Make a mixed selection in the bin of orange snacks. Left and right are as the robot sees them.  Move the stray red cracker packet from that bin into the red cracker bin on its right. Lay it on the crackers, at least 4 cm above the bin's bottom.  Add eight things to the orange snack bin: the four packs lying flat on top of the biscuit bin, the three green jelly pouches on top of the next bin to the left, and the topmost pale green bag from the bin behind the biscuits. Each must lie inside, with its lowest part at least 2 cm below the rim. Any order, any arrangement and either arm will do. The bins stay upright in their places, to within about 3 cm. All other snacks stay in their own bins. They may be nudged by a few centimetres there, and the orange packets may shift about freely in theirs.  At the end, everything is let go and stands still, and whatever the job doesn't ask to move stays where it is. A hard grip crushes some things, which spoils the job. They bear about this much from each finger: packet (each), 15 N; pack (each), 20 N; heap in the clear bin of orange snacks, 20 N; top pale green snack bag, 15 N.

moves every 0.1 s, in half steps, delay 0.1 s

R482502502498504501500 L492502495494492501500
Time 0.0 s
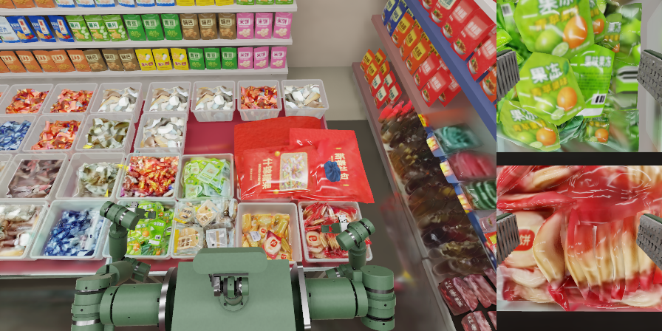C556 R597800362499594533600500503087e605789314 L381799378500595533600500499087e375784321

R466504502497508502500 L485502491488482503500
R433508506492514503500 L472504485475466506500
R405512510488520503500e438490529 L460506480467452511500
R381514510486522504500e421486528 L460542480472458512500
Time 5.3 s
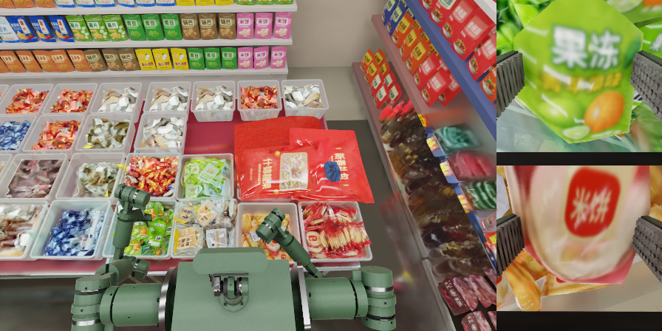C556 R530829355501600499591498459076e565787308 L370816371489599496595511529073e375782323

R535386525 L558394502505528485500
R562400535504500500500 L594414500506534482500
R592442542e549484564 L620456496507536484500
R614478547504500500500e581502551 L632488493508536486500
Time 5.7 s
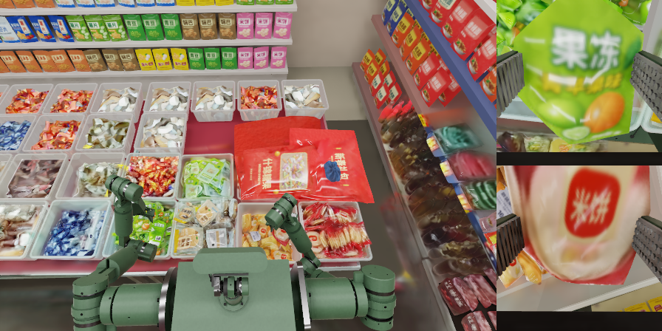C556 R541808360502600501591499459076e563779321 L385796371500600500600500507073e383774335

R626494547 L635502489507534484500e557512490
R623500546 L635504489508532486500e549512488
R623502546503500501500 L634504487509534488500
R625502545 L636504488509534488500
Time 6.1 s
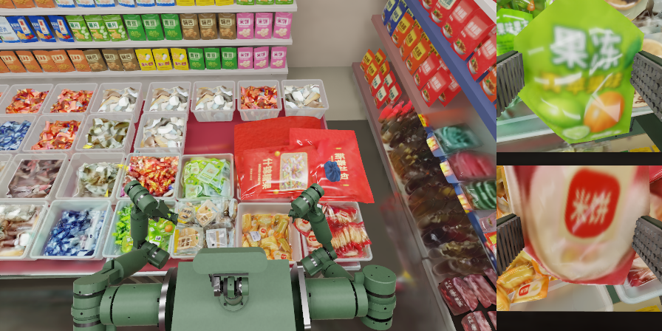C556 R566806370502600502591499459076e581780329 L414796369511599505598490481073e397775333

R626500544503502498500 L635504486510532486500
R625500545 L634504487510532486500
R609508538 L634504487511534488500e516504495
R596516532 L634504487513534490500e511500498
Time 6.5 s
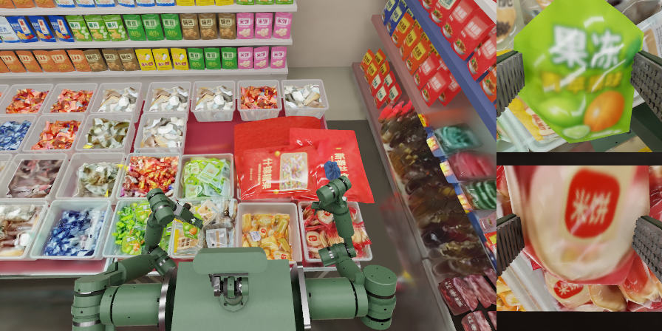C556 R592807379502600504591500459076e600779331 L444796367523597509588483457073e406777330

R566540523e563504477 L631504487514532489500
R542560514e546516464 L634504487514532489500
R524552504 L631504487515530490500
R509536499 L631504487517530489500
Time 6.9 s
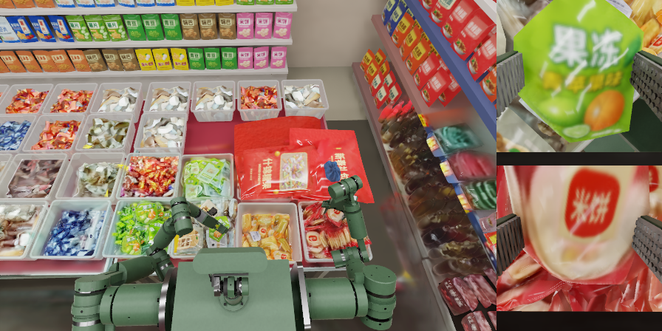C556 R604816384502600505591500459076e612779327 L474797365534593512574482435073e411777329

R502518499500498500514 L632504488518530491500
R500504500500498500509 L632504488518530491500e544492487
R500500500502500499508 L632502488520530490500e549492484
L633504486521530492500
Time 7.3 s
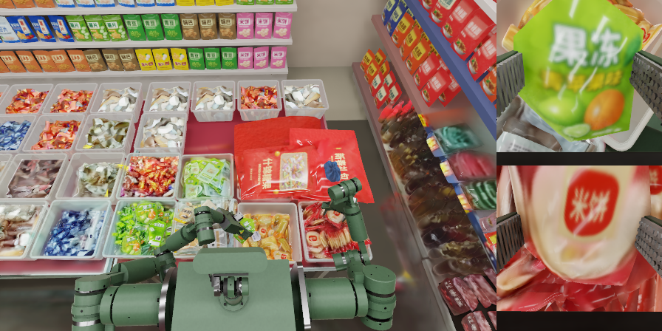C556 R605819384502600505591500459081e613781325 L503798363544588517555488418073e418775328

L627524489519526493500
L621540490519524493500
L589580492512516497500e534528437
L560612491506508499500
